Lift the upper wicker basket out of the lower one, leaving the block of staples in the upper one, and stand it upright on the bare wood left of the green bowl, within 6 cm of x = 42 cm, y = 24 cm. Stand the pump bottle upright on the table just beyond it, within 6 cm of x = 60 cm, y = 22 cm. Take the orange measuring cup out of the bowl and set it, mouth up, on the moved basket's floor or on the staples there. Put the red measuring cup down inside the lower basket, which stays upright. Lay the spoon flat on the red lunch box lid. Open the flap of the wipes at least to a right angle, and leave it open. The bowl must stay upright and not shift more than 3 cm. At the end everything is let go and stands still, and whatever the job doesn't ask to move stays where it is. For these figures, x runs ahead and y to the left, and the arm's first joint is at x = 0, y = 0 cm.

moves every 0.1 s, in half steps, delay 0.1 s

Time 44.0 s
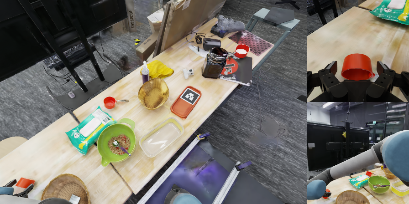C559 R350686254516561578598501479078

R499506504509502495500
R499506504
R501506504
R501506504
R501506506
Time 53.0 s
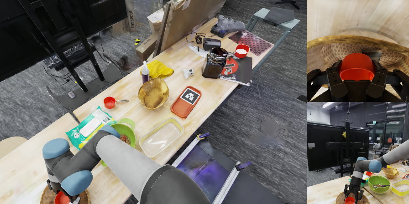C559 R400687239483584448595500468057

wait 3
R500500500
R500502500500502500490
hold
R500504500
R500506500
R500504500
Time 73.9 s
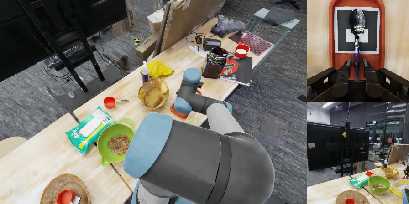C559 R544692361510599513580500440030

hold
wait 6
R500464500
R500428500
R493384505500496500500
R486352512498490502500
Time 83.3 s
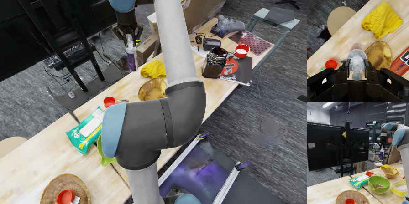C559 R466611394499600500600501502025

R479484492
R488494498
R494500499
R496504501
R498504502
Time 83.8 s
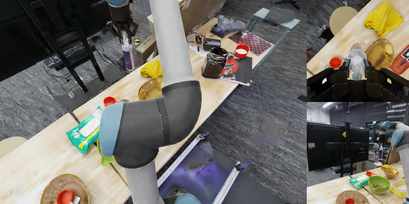C559 R463608393500600500600500501025

R500504502
hold
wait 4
R485502493
R441512474
R376524441
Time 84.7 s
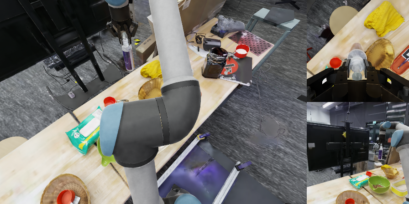C559 R462609393500600499600500501025

R301538394
R323530404
R274542357
R331530385
R283544330
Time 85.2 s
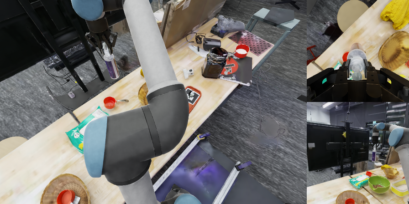C559 R435615378500600499600500501025

R334532363
R289548297
R339536337
R301552268
R350540315
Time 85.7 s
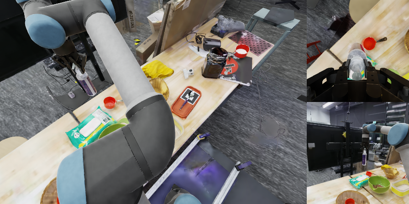C559 R407622354500600499600500501025

R327556246
R373542300
R359554237
R398540296
R394552245
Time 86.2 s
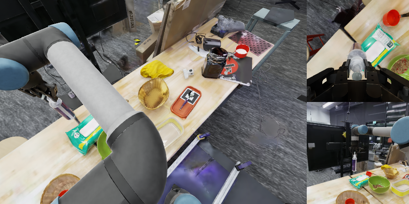C559 R384631320500600499600500501025

R425538303
R428548265
R438550250
R456538300
R467536310
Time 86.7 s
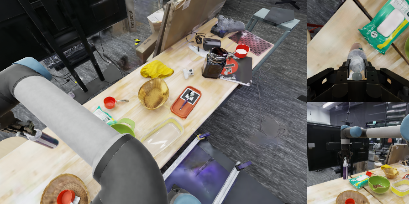C559 R372638286500600499600500501025

R480526355
R488516399
R494508436
R498502465
R501498482
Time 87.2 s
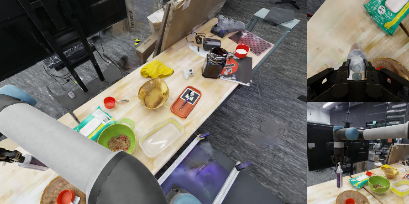C559 R369642269500600499600500501025

R501496492
R502496498
R501496504
R501498506
R499498506
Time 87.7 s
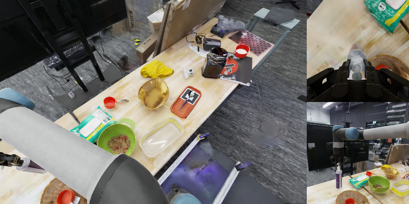C559 R370642267500600500600500501025

R499500506
R499500506
R499500504
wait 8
R500524500
R500568500
R500590500
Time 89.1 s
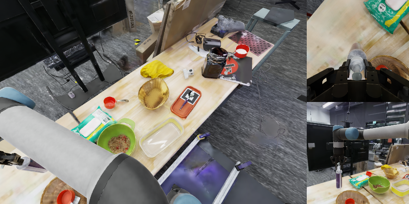C559 R369643268500600499600500501025

R500580500
R500558498
R502534498
R502518498
R502510498
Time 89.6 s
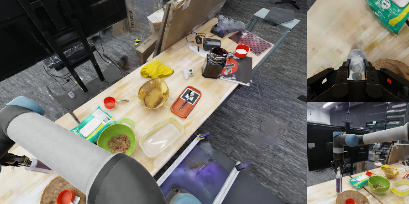C559 R369652268500600499600500501025

R500506500
hold
hold
hold
hold
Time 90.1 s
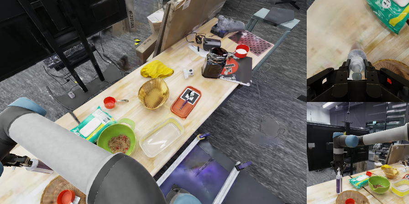C559 R369653268500600499600500501025

R500500500502500498490
R500502500
hold
R500504498
R500504498
hold
R500506500
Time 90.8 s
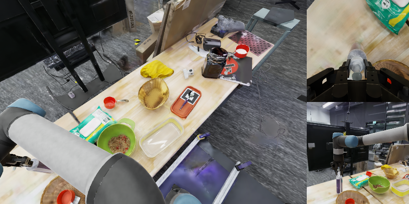C559 R369654268500600501600500501025

R500506500
R500506500
R500506500
R500508500
R500506500
R500506498
R500506498
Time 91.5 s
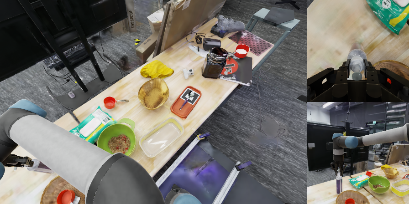C559 R369655268500600501600500501025

R500500500
hold
R500498500
R502496500
hold
R502496500500500500525
R502496500500500500525
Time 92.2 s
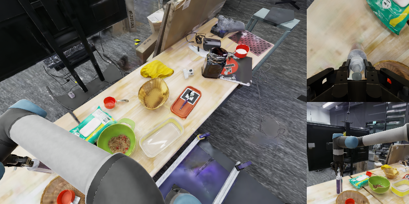C559 R369655268500600501600500501025

R500496500500500500525
R500496500500500500525
R500496500500500500519
hold
hold
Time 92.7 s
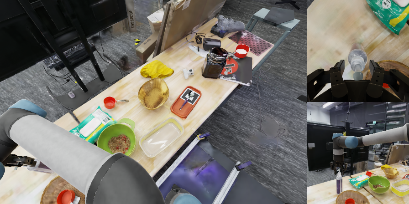C559 R369655268500600501600500501050

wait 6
R500470500
R500438500
R503400505
R507370509500502500500
R516372527500510500512
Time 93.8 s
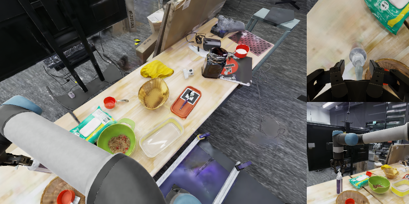C559 R369646268500600501600499501050

R525384545500516500512
R521418542500514500512
R517448533500512500512
R511470520500508500500
R506484511
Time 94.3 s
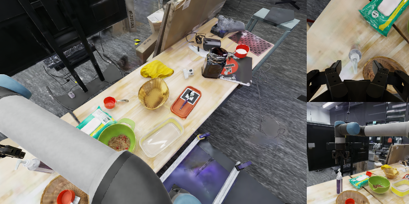C559 R372633273501600501600499495062

R505492507
R503496505
R502498502
hold
hold
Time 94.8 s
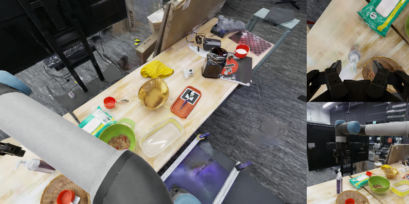C559 R372632274501600501600499494062

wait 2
R508518526500506500500
R538564589500528500500
R586626668500554500500
R582618656500552500500
R631662700500572502500
R607628652500556502500
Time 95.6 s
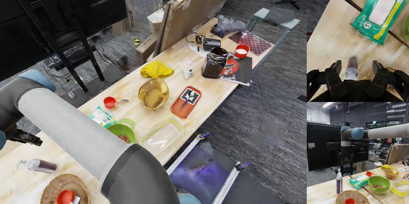C559 R381644292501600501597500475062

R650656673500568502500
R619618625500552500500
R643630627498558500500
R629612603498552500500
R599586573498538500500
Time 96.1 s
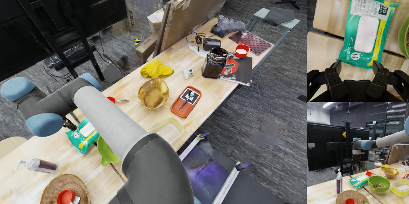C559 R400664314500600500584500446062

R565558545500526500500
R537532524500514500500
R518518511500506500500
R510510504
R504506501
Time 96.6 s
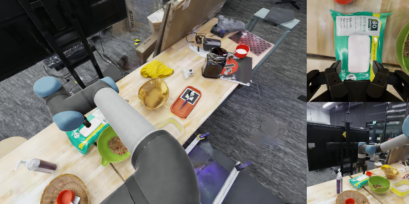C559 R408671320500600500578500437062

R502504498
hold
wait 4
R500524500
R502574498500504500500
R505598495
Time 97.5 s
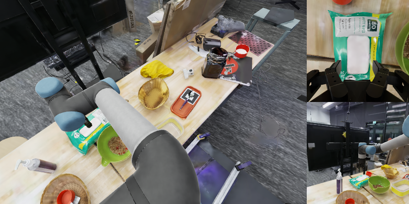C559 R409672320500600500578500437062

R505590495
R505566495
R505542497
R502524498
R502516500
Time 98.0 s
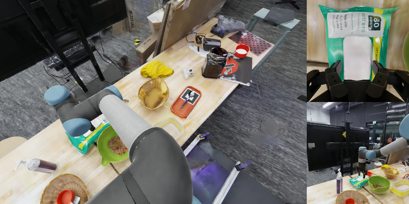C559 R409682319500600501577500436062

R500510500
R500508500
R500504500
hold
hold
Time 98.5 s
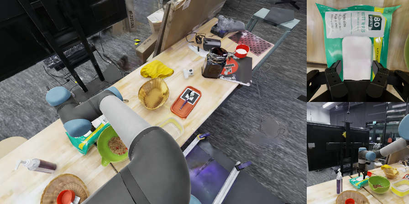C559 R409684319500600500577500436062

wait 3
R500500500
R500502502
hold
R500504502
R500506502
R500506502
R500506500
R500508500
R500506500
R500508500
R500508500
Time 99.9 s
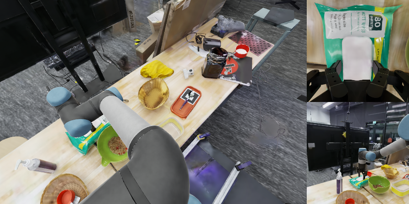C559 R409684319500600500577500436062

R502508500
R502508500
R502510500
R500508500
R500508498
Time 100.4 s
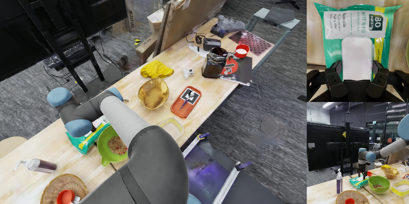C559 R409685319500600500577500436062

R500510498
R500510498
R500500500
hold
hold
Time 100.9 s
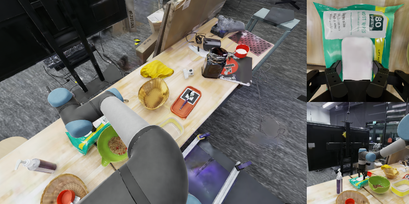C559 R409686319500600500577500436062

hold
R500496500
R500494500
R500494500500500500463
R500494500500500500463
R500494500500500500463
R500494502
R500496500502500500476
